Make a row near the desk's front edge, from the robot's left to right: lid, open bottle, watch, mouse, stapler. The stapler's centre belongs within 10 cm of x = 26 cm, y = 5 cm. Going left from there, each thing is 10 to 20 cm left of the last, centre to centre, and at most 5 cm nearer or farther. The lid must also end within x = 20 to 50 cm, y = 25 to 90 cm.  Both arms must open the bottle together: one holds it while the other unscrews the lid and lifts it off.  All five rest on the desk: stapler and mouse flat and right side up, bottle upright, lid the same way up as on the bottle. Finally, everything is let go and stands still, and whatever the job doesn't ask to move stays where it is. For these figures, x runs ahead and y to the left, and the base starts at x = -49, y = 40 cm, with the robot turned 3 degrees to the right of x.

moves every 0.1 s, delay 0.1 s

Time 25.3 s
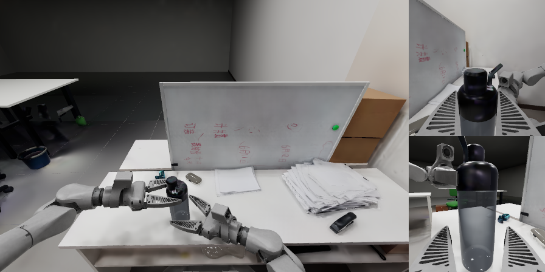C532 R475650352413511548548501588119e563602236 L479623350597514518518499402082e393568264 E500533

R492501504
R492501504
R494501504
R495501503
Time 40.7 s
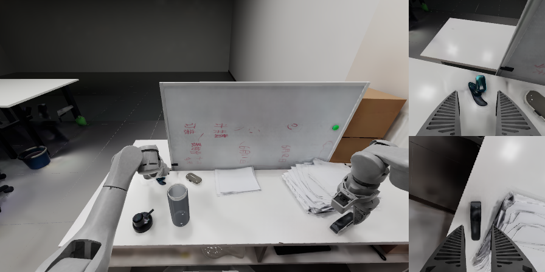C532 R640650344529595513459500591059e632555250 L444653401486580558597499525082e429592276 E500533

R498501501e498507498 L499499503e506501502
R497501501 L499499502e506501502
L502500501
hold
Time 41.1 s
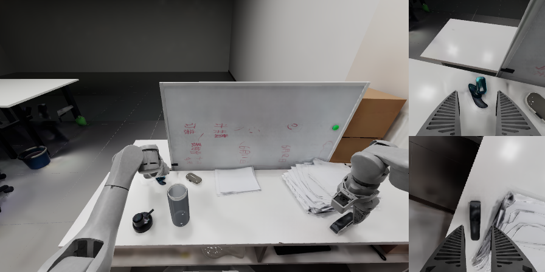C532 R640650345529595514459499591059e631556250 L444653402486580559597499525082e430592276 E500533

hold
hold
hold
hold
hold
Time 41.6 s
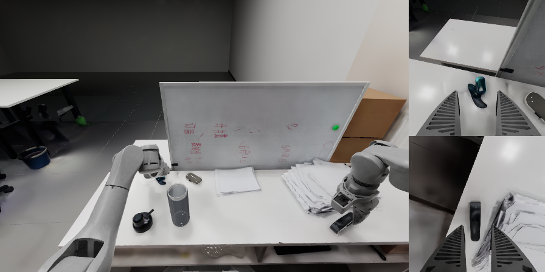C532 R639650345529595514459499591059e631556250 L444653402486580559597499525082e430591276 E500533

R503505501 L499505504499501500500
R506511501 L499510507499503500500
R508518503 L497515512500504500500
R510523504 L494520516500505500500
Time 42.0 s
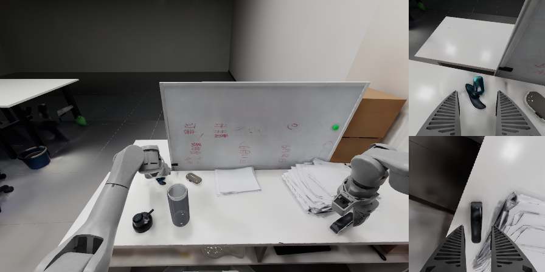C532 R642655344529595513459500591059e630558250 L445657405489580558598498521082e428590279 E500533

R509521505 L491519516500503501500
R507518506 L490515515
R505516505 L495512512
R504513505 L496510511
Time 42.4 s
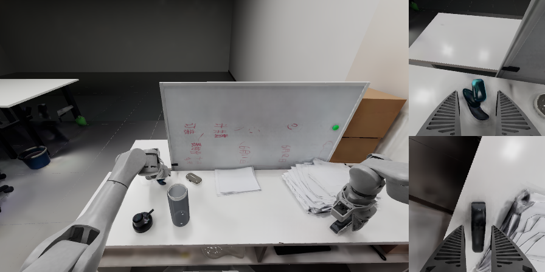C532 R645664345529595513459500591059e628563251 L444664410491581558598499518082e425586283 E500533

R503509504 L496507508
R502506504 L496505506
R501503503501499500460 L498502504501500500460
R500501502501499500460 L498500502501500500460
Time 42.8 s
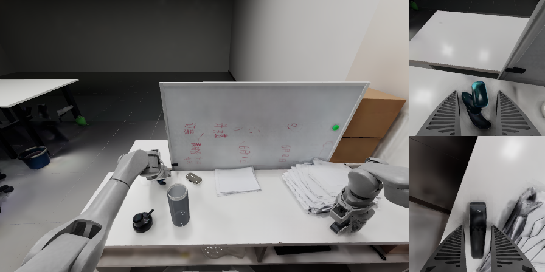C532 R646666346529595514459499591049e627565251 L443667412491581559598498518073e425585285 E500533

R500500500500500499460 L498500501500500500460
R500500500500500499465 L499501500500500500460
R500500500500500500465 L499500500500500500460
R500500500500500500465 L499500499500500500460
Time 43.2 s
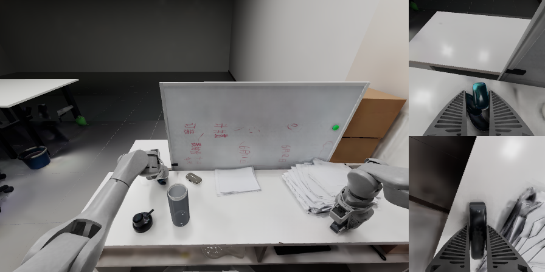C532 R646666347529595514458499591036e627565251 L443667413491580559598498518048e425585285 E500533

R499497500 L500496498
R498494499 L500492498
R498488499 L501486496
R498485498 L503480494
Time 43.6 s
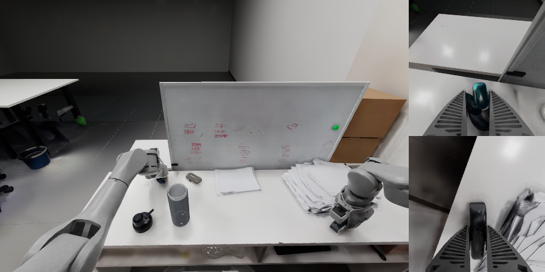C532 R646665347529594515458499591036e627564251 L442664413490580559598499518048e425585284 E500533

R498484498 L504479494
R498484497 L505480494
R499491497 L504489495
R500498498 L504497497
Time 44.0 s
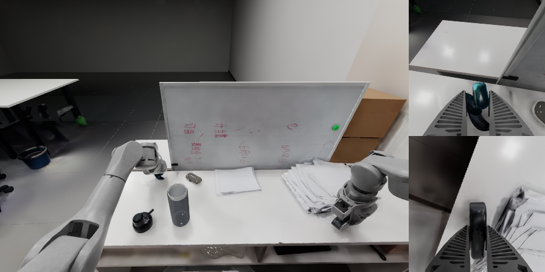C532 R645659346530594515458499591036e629561250 L442655411490580559598499518048e425586283 E500533

L503501498
L502501498
L502501498
L502501498
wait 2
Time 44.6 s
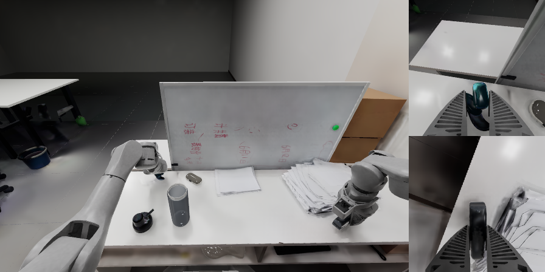C532 R645658346530594514458499591036e629560250 L443656410491580559598498518048e425586283 E500533

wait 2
R495500498500499500490 L509497499500503500490
R490501497500498500490 L517494497500506500490
R486502496500496500490 L527492495500509500490
R485501496500496500490 L531490493500510501490
R488501497500496500490 L530490493500510501490
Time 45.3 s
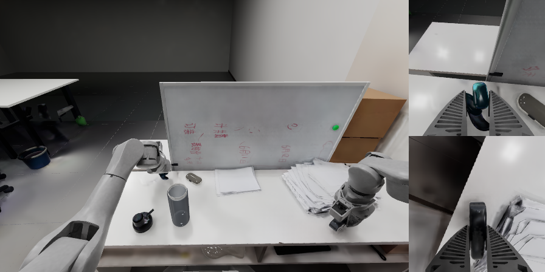C532 R639659344528595515455499589036e630560249 L452652408497580560600498507048e425585283 E500533

R487501497501495499490 L530491493500510500490e492494503
R485501496501495499490 L532490492500511500490e489492504
R483502495500495499490e498505493 L527487495501510501490
R490501498500496499490e497507496 L517490498501507501490
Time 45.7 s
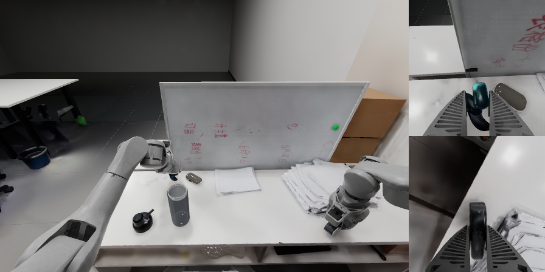C532 R633660343528595517450499586036e630559247 L466649404506580559600498492048e423584284 E500533

R485502497500495500490 L521491496501508500490
R481501495500494500490 L528490493500510500490
R478502494500493500490 L533489491500511500490e490487510
R488501497500496499490 L522491495501507501490e488486510
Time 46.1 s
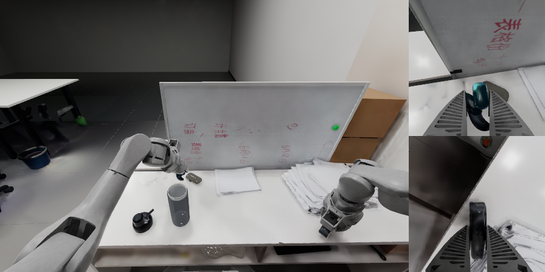C532 R626661341525595518444499583036e630560246 L476647401514581557598497480048e422583285 E500533

R488500498501496499490 L513489499502506502490
R483499499501494499490 L524489495501509500490
R479500497500493499490 L532490490501511500490
R486500498500496499490 L521493494501507500490e491487510
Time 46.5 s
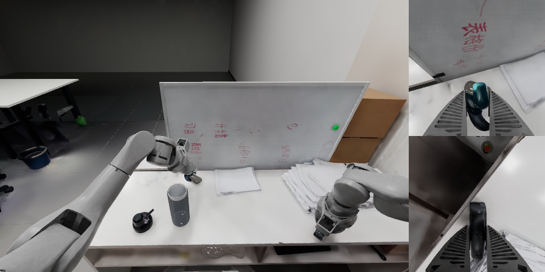C532 R618661339525595520438500578036e630561244 L488643397521580556594498467048e419578289 E500533

R486498501501496500490 L521494492500507500490e489484511
R483498501501495500490 L519491494502508501490
R481499499501494499490 L527490490502510501490
R487498501501496499490 L519493494501507500490
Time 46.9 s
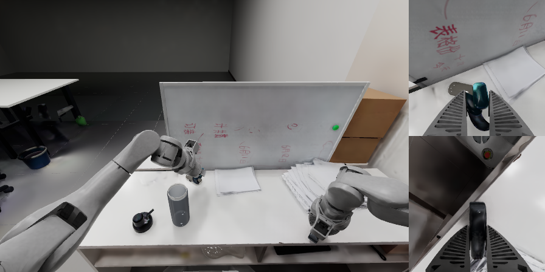C532 R611661338523595522433499574036e629562244 L499642391528580552589498455048e417574292 E500533

R488497504501497500490 L518496492501507500490e493484510
R487496507501497500490 L523498486501509501490e491482511
R484495509501496499490 L524494487502510500490
R489495509501497499490 L517493493502506500490
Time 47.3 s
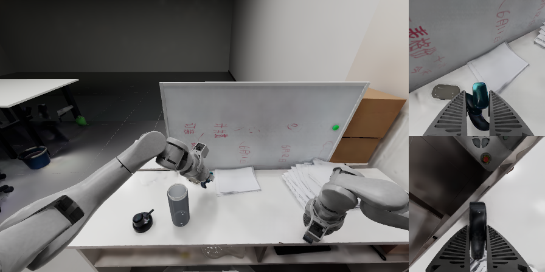C532 R607661338523595522431500572036e628564245 L508642385534581548584498445048e416570295 E500533

R491495510 L515498490501506500490
R491495510501498500490 L522501481501510500490e494485509
R492493512 L520502480501510501490e493482510
R493494511 L513499485502504500490
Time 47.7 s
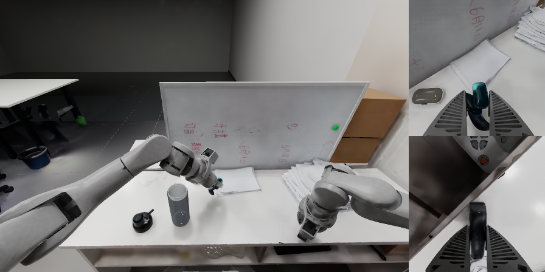C532 R602660340522595523429499571036e627565249 L517643376540581544576498435048e415568296 E500533

R494494511 L514503479
R495492514 L516511469
R494494514 L512515466e497509490
R494494515 L507518466e493506488
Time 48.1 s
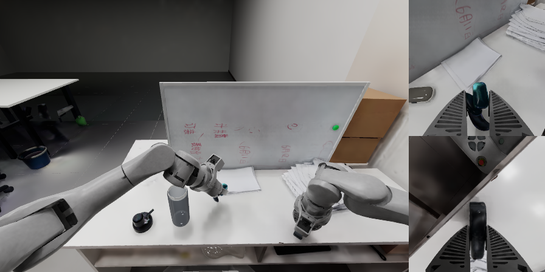C532 R599660342522595522429500570036e628563254 L523646365541580544574499433048e414570294 E500533

R495494514 L499515476
R495498515 L498520478
R493504514 L498525478
R495501512 L499518484
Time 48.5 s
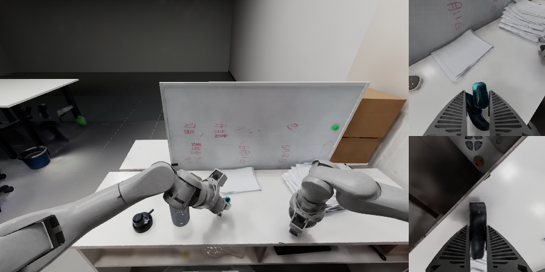C532 R596661345522595522429500570036e627563257 L523652356541580544574499433048e412573290 E500533

R498500512 L499518489
R500506507 L499522492
R499509505 L499524492
R499508505 L498521496
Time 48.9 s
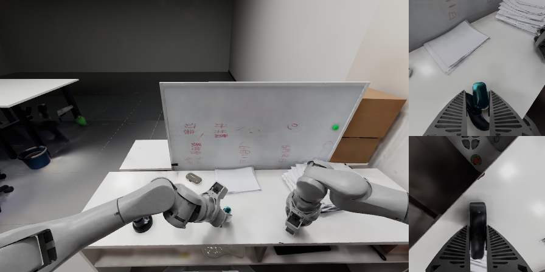C532 R595663347522595523429499571036e626565260 L523660351541580544574498433048e412576286 E500533

R499507504 L498516499
R499506503e501498503 L498513501
R499503502501499499529e502495504 L498507503500500500535
R501497506502499499529 L498502502500500500535
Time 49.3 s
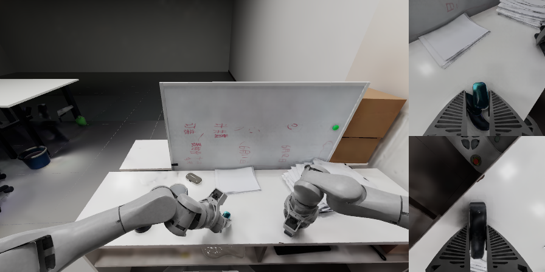C532 R594667347522595523429500570037e625566260 L523666349541580543574498433050e412577285 E500533

R501497505501499500526 L498500503501499500531
R502498503501500500505 L498499503501499500508
R501494501 L499498502
R500490500 L499496502
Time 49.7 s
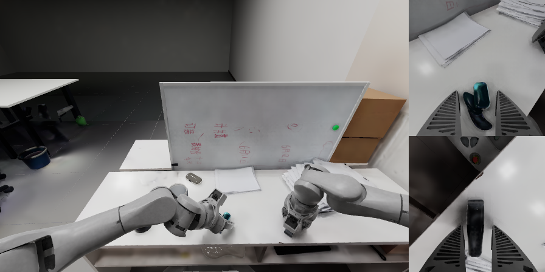C532 R595665348522595524429499570062e626564261 L523666350541580543574498433080e412577285 E500533

R500483499 L499495502
R501478499 L499495500
R504471498 L498493499
R506466496 L497491499
